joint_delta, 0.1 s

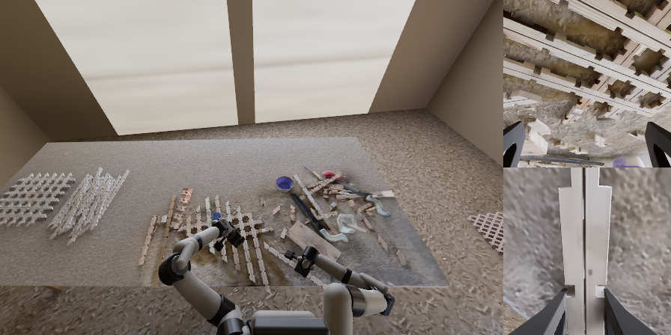R joints -21 53 -48 -129 38 83 -1, 311 -159 31, 3 3 -100, 80 -59 0, 25. L joints 42 146 52 -118 -78 -30 16, 457 187 142, 24 -30 -92, 77 63 0, 87. Camera -64 74 1239, 69 2 -72, 0 -100 -3

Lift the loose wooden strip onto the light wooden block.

R502498490511490488497475 L500500500500500500500499
